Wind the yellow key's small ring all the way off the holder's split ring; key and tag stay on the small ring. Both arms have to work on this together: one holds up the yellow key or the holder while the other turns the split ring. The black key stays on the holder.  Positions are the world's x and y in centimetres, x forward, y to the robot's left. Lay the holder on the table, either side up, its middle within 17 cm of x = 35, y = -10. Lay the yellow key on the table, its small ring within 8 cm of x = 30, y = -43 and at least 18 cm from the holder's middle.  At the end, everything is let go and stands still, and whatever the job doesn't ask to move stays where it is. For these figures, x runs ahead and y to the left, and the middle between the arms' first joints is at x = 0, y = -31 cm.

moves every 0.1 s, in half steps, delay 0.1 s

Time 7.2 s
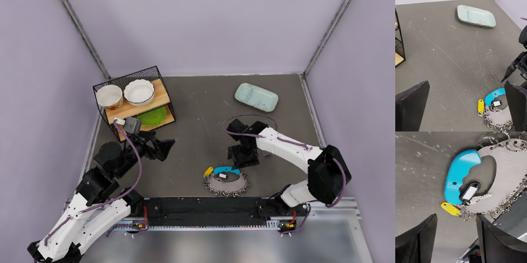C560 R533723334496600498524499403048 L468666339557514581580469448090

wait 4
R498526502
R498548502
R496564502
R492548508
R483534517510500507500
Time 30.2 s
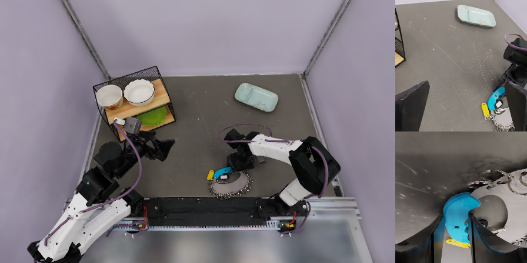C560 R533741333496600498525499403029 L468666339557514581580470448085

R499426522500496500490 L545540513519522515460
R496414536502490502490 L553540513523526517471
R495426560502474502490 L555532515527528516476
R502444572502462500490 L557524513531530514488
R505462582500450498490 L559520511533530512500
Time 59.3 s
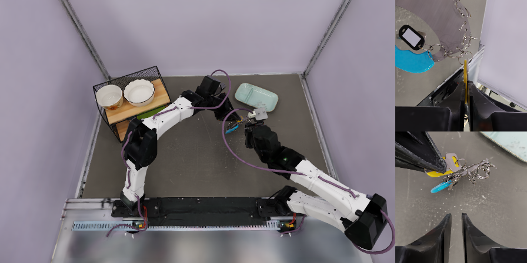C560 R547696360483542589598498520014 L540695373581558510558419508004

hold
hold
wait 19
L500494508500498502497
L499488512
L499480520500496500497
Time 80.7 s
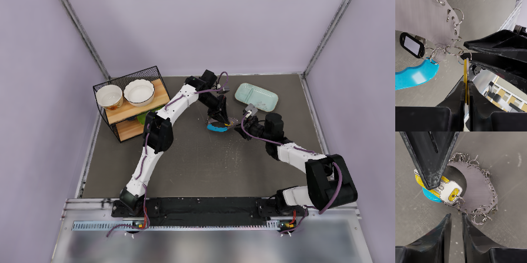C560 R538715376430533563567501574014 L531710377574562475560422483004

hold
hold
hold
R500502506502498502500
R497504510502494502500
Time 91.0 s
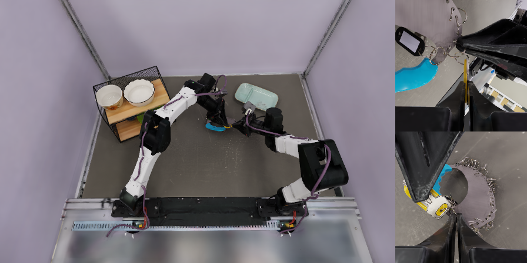C560 R536717380419530551553501585004 L530712375575562477562422489004

R502494504 L505486512512458497497
R504494506 L505490512512452497497
R504496506 L509492511512450497497
R502496506 L512492509510448497497
R502496506 L512492509510446497497
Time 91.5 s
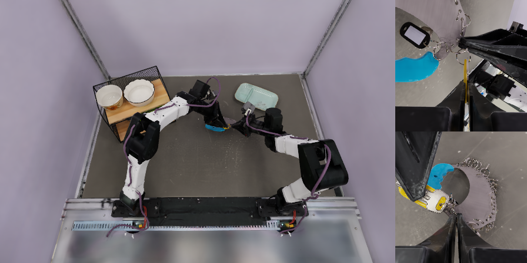C560 R535717379418529550552502585003 L529711374578562499562422502004

R502496506 L511492511510444497497
R502496506 L509492511510442497497
R502496506 L509492511510442497497
R502496504 L507494510510442495497
R500496504 L505494512510442495497
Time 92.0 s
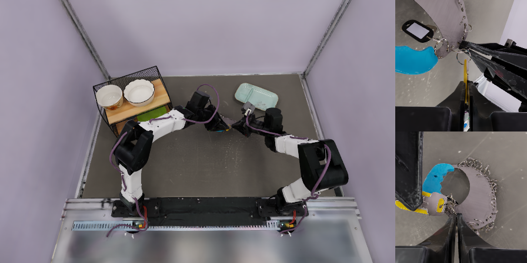C560 R535717379418529550552502585003 L530712373575562524560422517004

R500496504 L503494512510442495497
R500496504 L501494512508444494497
R500496504 L499494512508446496497
R500496504 L497494512508448496497
R500496502 L497494512510452497497
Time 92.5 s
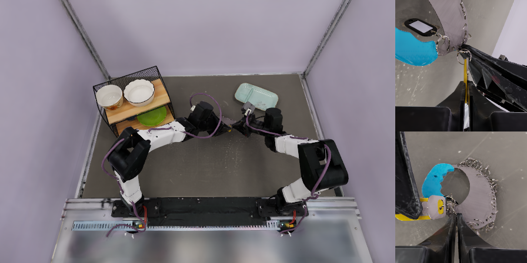C560 R535717379418529550552502585003 L531712372564561548551421533004

R500496504 L495496512510456497497
R500496504 L493496512510460497497
R500496502 L491496512508468496497
R500496502 L489496513508478498497
R500496502 L487494511508484498497
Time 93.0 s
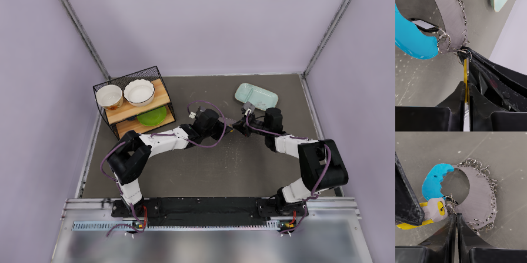C560 R535717379418529550553502585003 L532712372555559558544420540004

R500496502 L489496509508488500497
L490496507508490500497
L492498506506492500497
L492498506506494500497
L496498506504496500497
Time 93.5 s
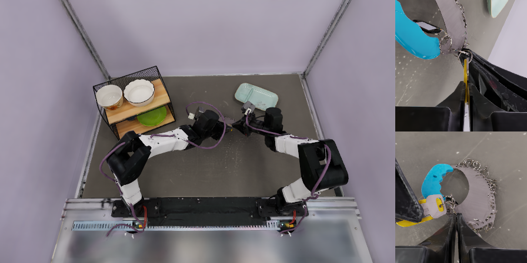C560 R535716380419529550553501585003 L531711372553558561542419540004

L498498504
hold
hold
hold
hold
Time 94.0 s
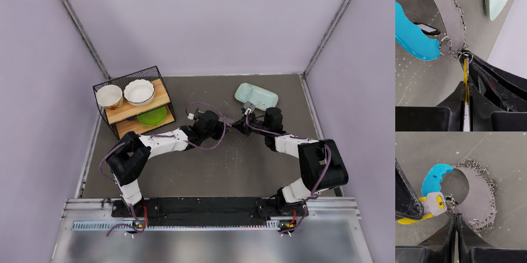C560 R535716380419529550553501585003 L531711373553557563542418540004

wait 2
L498500504498500496497
L498500508494502492497
L497500510493502488497
L500500508491504483497
L497502512489504481497
L497504514487504481497
L497504514487504481497
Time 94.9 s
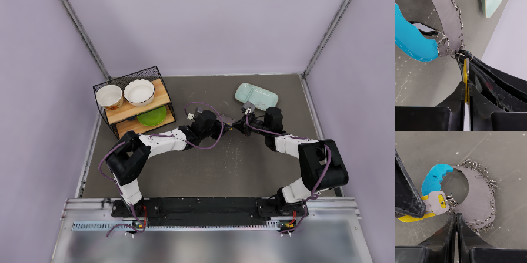C560 R535716380419529550553501585003 L531711373557555561537417541004

L499504514487504481497
L499506516487504481497
L499506518487504481497
R500504498 L499508518491502485497
R500506498 L501510516493502490497
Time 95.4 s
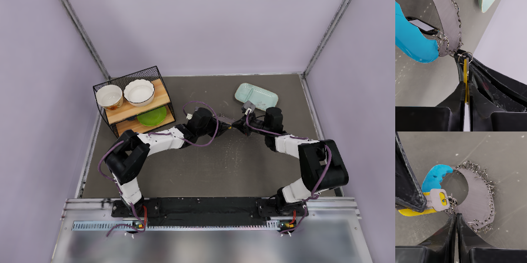C560 R535715380419528551553500585003 L530710374563553556530416546004

R500508496 L503512514496500494497
R500508496 L503512514
R500508496 L503514514
R500508496 L503512514
R500508496 L501512512
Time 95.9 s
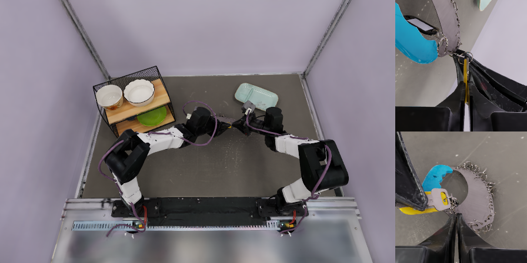C560 R535715380418528551553500585003 L530709375565552556528416546004

R500508496 L500512508
R500508498 L500510506
R500506498 L498508504
R498506498 L498506504
R500504498 L498504502
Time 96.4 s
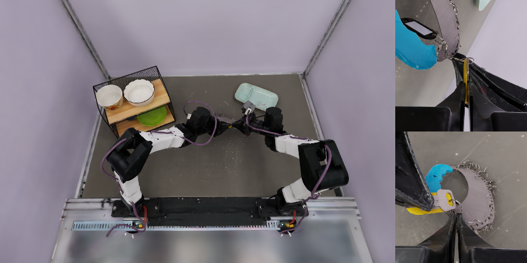C560 R536716380419529551553500585003 L531711376566551555526416547004

R498504498 L498502502
R498504498
hold
R500504498
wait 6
L502498500501500510497
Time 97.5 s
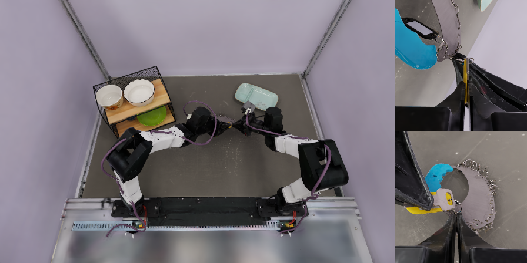C560 R536716380419529551553501585003 L531711376566552555527416548004

L506496498501498522497
R498500498500500500514 L508496496502498530497
R498500498500500500507 L510496495506496536497
R498502498496498494505 L506500492508496538497
R498502500493496490500 L507502486506498540497
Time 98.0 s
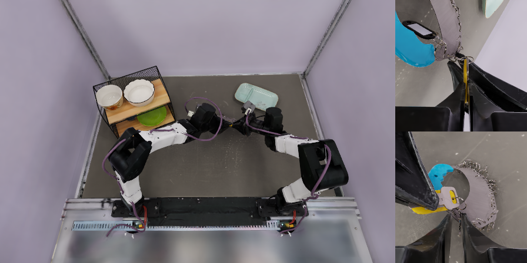C560 R536716380419529551553501585012 L532710377557560556536420549004

R498502500489496483500 L511498483506500540497
R498498504487496477500 L511494485508500538497
R498500504487496477500 L507496484506498538497
R498504500485496475500 L505498482506498540497
R500506496489498481500 L503502482504500530497
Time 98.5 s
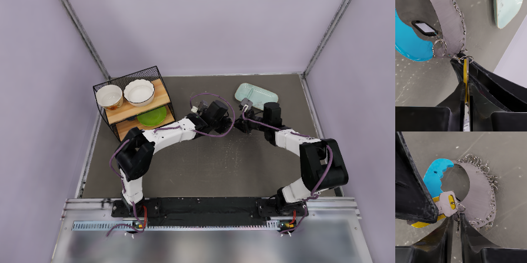C560 R535716381420538547551501586010 L534709377541570559552429548004

R502506496493500486500 L499504482503502520497
R500506494495500490500 L499506482501504512497
R500502498498502492500 L501500486502504506497
R500496502500502494500 L507496488
R500494506502502494500 L509492488
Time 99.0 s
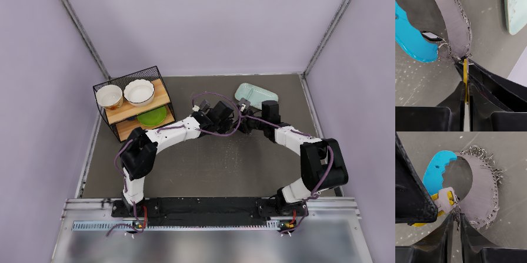C560 R536717380421544543549503587010 L533710376533574559559435548004

R500492506 L509492490
R500492506 L506492494
R500490506 L504492498
R500490506 L502492500
R498490504 L502492500
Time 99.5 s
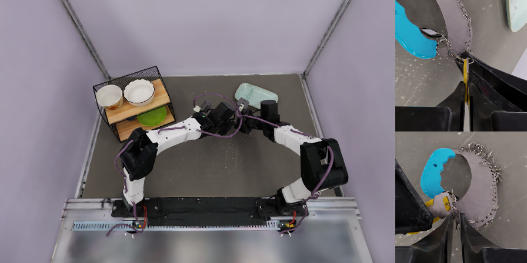C560 R536718380423547544550502586010 L533710375532573560560435547004

R498492504 L502494500
R498492502 L502494500
R498492502 L502494500
R498492502 L502494500
R498492502 L502494500
R498494502 L502494500
R498496502 L502494500
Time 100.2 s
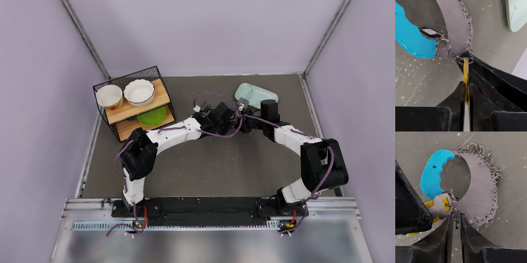C560 R536717380423546544550502586010 L533710375533573560560435547004

R498496502 L502494498
L502494498
L502496498
L502496498
L502496498
L502496500
L502496498
R498498500 L502496498
R498498498 L500496498
R496498494
R494500492
R495502488
R493506486
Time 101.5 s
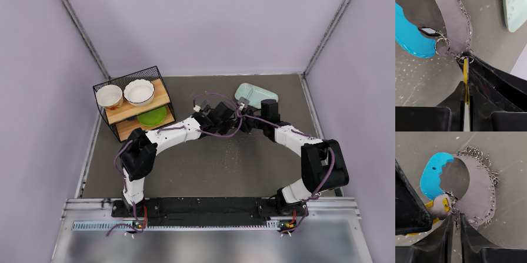C560 R536716381423545545550500586009 L533709375533573560560435546004

R495508486 L502506498
R495510486 L502506498
R495512484 L502506498
R495512484 L502506498
R495512484 L502506498
R495512484494498502500 L502506498
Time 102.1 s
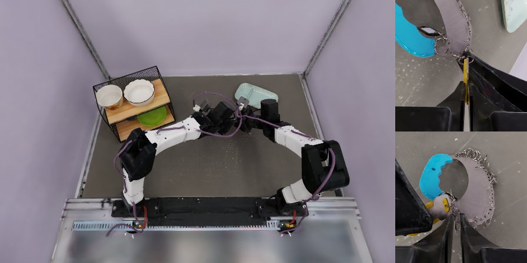C560 R535715381424545546551498586009 L533709375533572561560434546004

R495512486494498502500 L502506498
R495512486492498502500 L502506500
R495510488492498502500 L502506500
R497510490494498502500 L502504500
R497508490 L502504502
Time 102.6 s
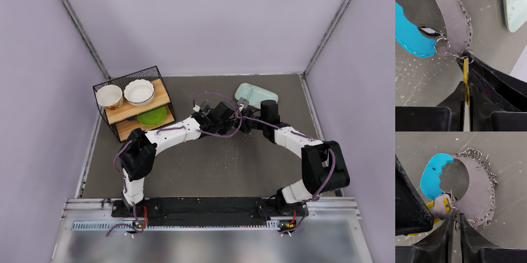C560 R535716380423545546551499586009 L533709375532573560560435546004

R497508490 L502502502
R498504494 L504502502
L504502502
L504502502
L502502502
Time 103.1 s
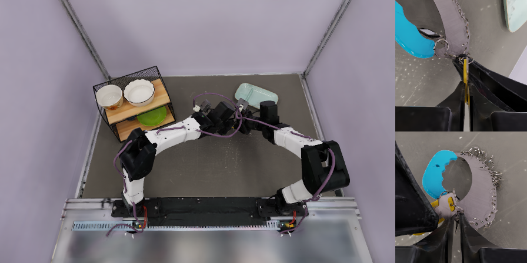C560 R535716379423545545551500586009 L533709375532573560560435546004

L502502502
hold
hold
hold
hold
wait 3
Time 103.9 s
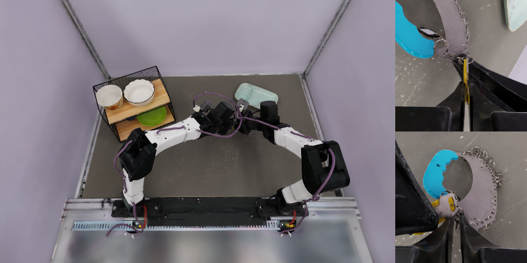C560 R535717379423545544550501586009 L533709374533573560560435546004

hold
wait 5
R498498502500500498491
R498498502500500498491
R500498504500502498495
hold
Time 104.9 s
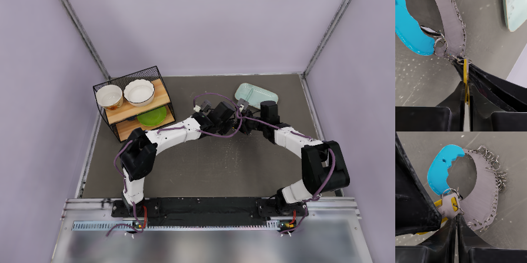C560 R535717379423546544550502587003 L534709375533573560560434546004

hold
hold
hold
hold
hold
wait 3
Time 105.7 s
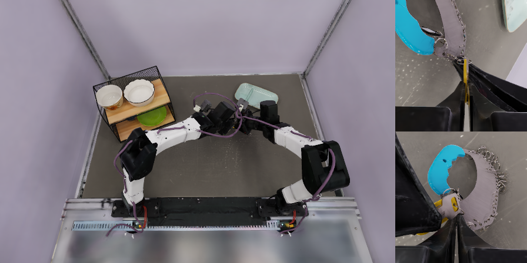C560 R535716379423546544550501586003 L534709375533572561560434546004

hold
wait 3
R502500504502506500498 L500500500492508492497
R506500508502514500498 L498498502487514483497
R507500510502520500498 L500498502483522477497
R509498513502522502498 L502496500479526473497
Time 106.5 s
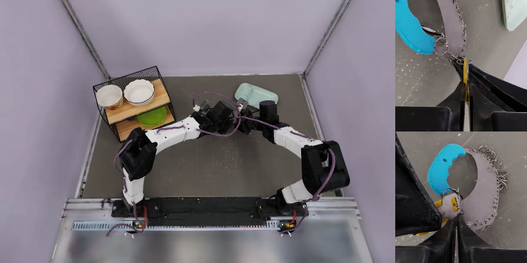C560 R535717380426547547554501584003 L534710376538573557557433547004

R511496511504524502498 L502496496480530471497
R513494511504524502498 L502494494480530471497
R515494511506526502498 L506494492485532479497
R519494511506528502498 L508494494491532487497
R521498513506530500498 L510500497494532496497
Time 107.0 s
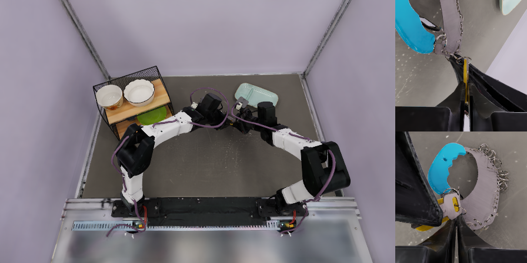C560 R535717381430547554562502578003 L533709378555571544552430548004

R523498515504530500498 L512500499496532498497
R523496517506530500498 L512496501498532500497
R521494515506530500498 L508494498498532500497
R518494509506522500498 L504496492498526502497
R516494505506516500498 L503496488496520502497
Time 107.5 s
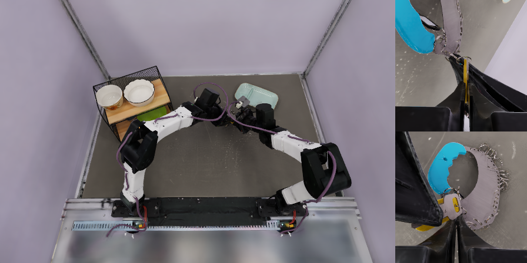C560 R537717384440548564573501568003 L534710381562570536557428541004

R512496503506510502498 L501496484496514502497
R512496501506506502498 L503496484496512502497
R512496501506506500498 L501498484494510502497
R512496501506506500498 L501496484494510502497
R512496503504504500498 L501498484494508502497
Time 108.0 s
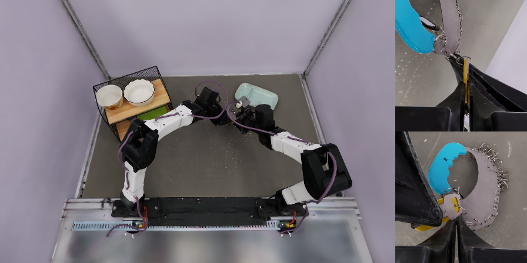C560 R537717384442547566576501565003 L535710381563570534559428538004

R510496505 L501498488496506500497
R508498506 L499502490
R506500504 L498504492
R504500504 L498504494
R504500502 L498504496
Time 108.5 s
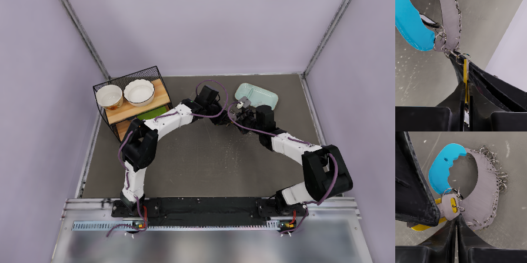C560 R538717383442546567576501565003 L535709380565570531559429537004

R504500502 L496504498
L496504498
L496504498
L496504498
L496504498
L496504498
L498504498
L498504498
L496504500
L496504500
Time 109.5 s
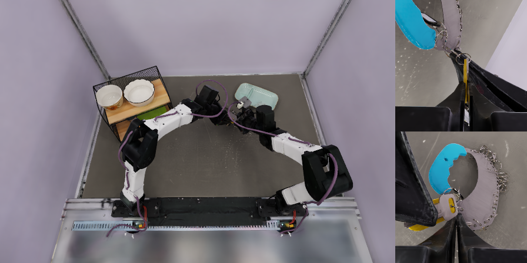C560 R538717383442546567576501565003 L535709380565570531559429537004

L496504500
L498504500
L498504500
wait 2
R498498502502488500498
R498498502502476500498
R496498502500464500498
R490500499500456500498 L500498504
R488500499498454500498 L500498504
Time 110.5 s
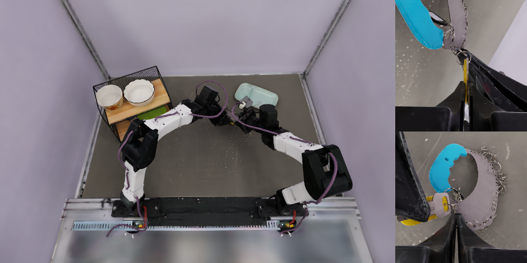C560 R539717384437545563571500571003 L534710379564570530560429538004

R488502497496452498498 L500498504
R490502495496452498498 L500498504
R490502493496450498498 L500498504
R490504491496450500498
R493504490494450500498
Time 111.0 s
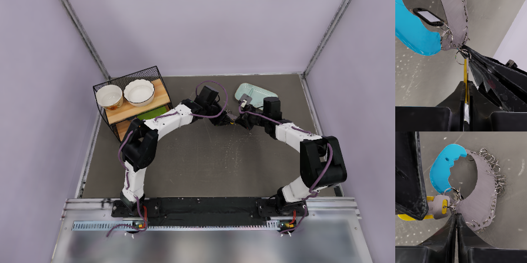C560 R538716385423545546551499586003 L534710380564571530560429538004

R493502488494462500498
R493502486494474502498
R495504484494486502514
R493502484492490504507
R491502483490490503506
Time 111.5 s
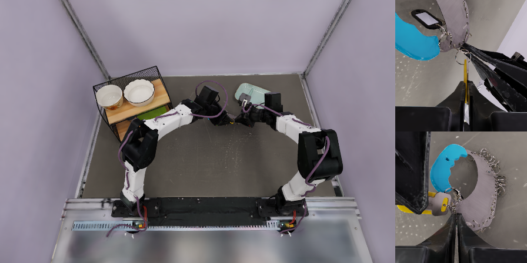C560 R539716386418545535537497593008 L534710380564571531560429537004

R493502484490492503500
R493504486490494503500
R495510486488496503500
R495510488490498501500
R497508490492498502500 L502496500
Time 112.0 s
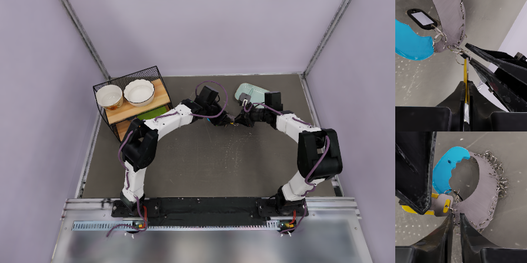C560 R538716385416545531534499594009 L534710380564571530560430538004

R498504494 L502496500
R500498498496500492500 L502496502
R502494500495500484500 L502496502
R502492502497502484500 L502496502
R508496500497502486500 L502496502
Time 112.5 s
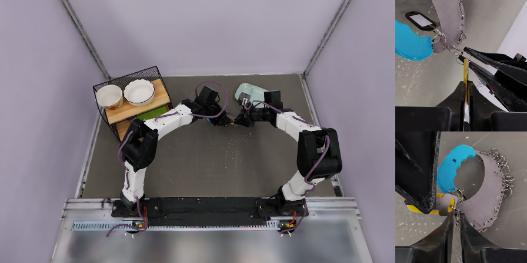C560 R538715384416547529534503594009 L534710380564571530560430538004

R504504498501502490500 L502496502
R502504498500502492500 L502496502
R502504502502502492500 L502496502
R502504502502502492500 L502496502
R502504504504502492500 L502496502
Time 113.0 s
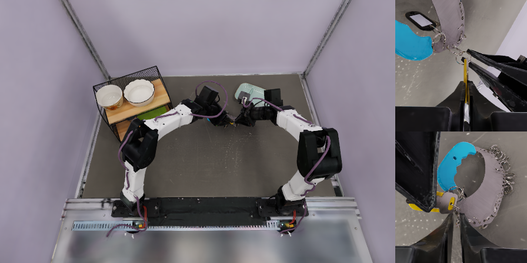C560 R538714384417549527533504594009 L534710380564571530560430538004

R502502504504502492500 L502496502
R500502504504502494500 L502496502
L502496502
hold
R502496502
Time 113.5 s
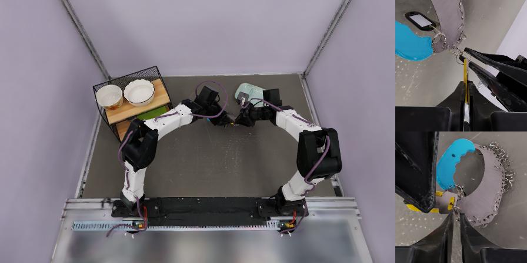C560 R539715384419552528534502594009 L534710380564571530560429538004

R500496502
R500494500
R500494500
R500494500
R500494500
R500494500
R500494500
R500496500
hold
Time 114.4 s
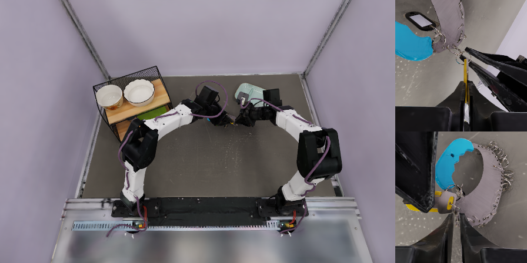C560 R539715384419552529535502594009 L534710380564571530560429538004

hold
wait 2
R496504498
R494508498
R492510498
R492514496
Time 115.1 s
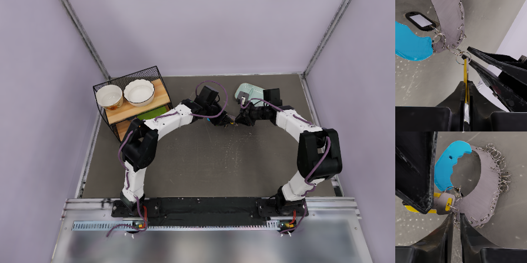C560 R539714385419551530534500594009 L534710380564571530560429538004

R492516494
R492516492
R492516492494500500490
R495516490494500500490
R495516490492500500500
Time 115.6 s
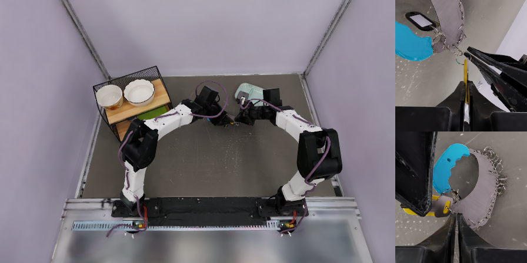C560 R538714385419550530534498594002 L534710380564571530560429538004

R497516490492502500500
R498512494492502500500
R500512496494502500500
R500510496
R500510496
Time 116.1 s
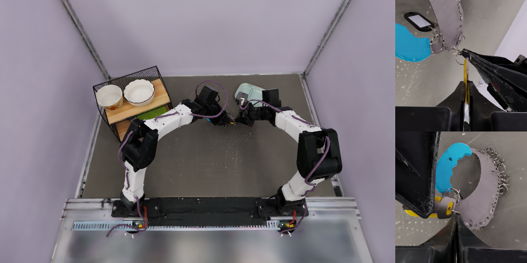C560 R538715385419550530534499594000 L534710380564571530560429537004

R500510496
R500508496
R500508496
R500506496
R500506496
R498506496
R500504498
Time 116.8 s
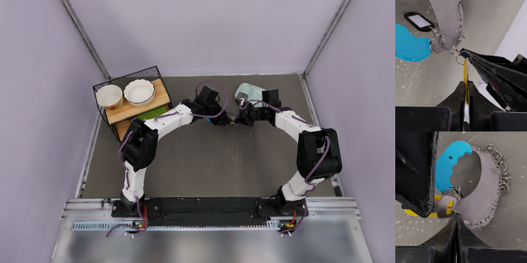C560 R538716384419551530535500594000 L534710380564571530560429538004

hold
hold
R500496502
R500496502
R500496502
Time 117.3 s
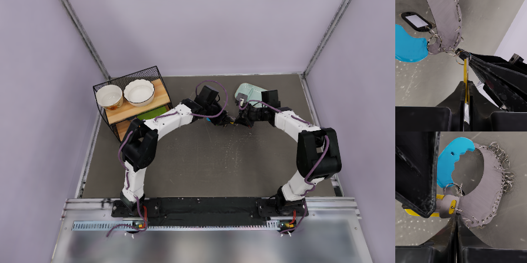C560 R537716384419552529535501594000 L534709380564570531560429537004

R500496502
R500496502
R500496502
R500496502
R500496502
R500496502
R500496502
R500496502
R500496502
R500496502
R500496502
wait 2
R502496498505500512500 L498502500
R502496496509500523500 L494502500
R502498496514500535500 L492502502
R502496498516500543500 L492500502
R506494504518500543500 L494496502
R505492510518500539500 L496494502
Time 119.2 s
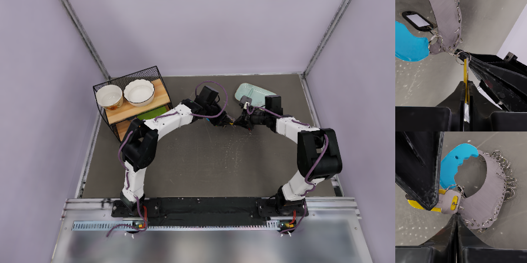C560 R537718382412535531534503594000 L534710379563572530561431538004

R505492516514500529500 L496494502
R505492518511500517500 L496494502
R505490514504502500500 L496494502
R506492508499502490500 L496494500
R504492504495502482514 L494496500
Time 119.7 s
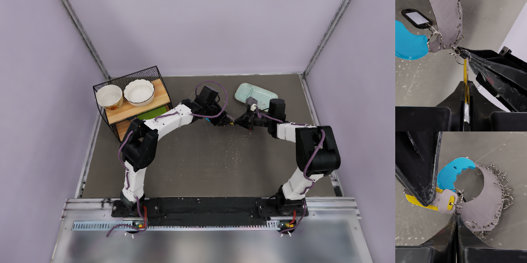C560 R537717384408524531533503594000 L534710380563571530560430538004

R502490500495504474510 L494496500
R504492500497504474508 L494496500
R502492496499504476500 L494498500
R506496502503504482500 L496500498
R508498502503504486500 L496504498
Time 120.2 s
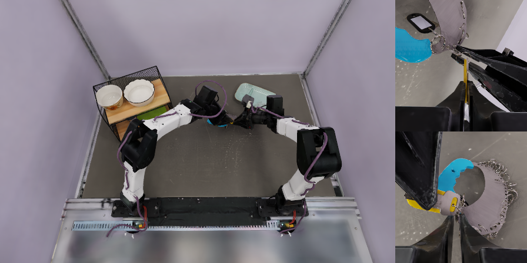C560 R537716383411535529533505594009 L534709380565570530560429537004

R508496504505504490500 L496502500
R508492508506504492500
R505490510508504492500
R505490510508504492500
R506490508506504494500
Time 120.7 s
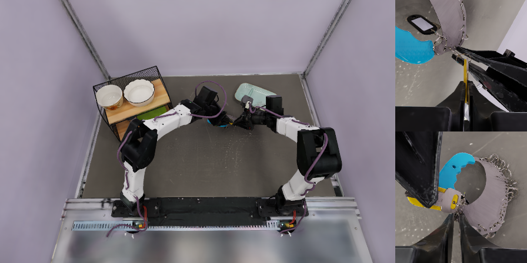C560 R537717383412538529533505594009 L533710379565570530560429537004

R504490508506502496500
R502492506
R500494506
R500494504
R500496502
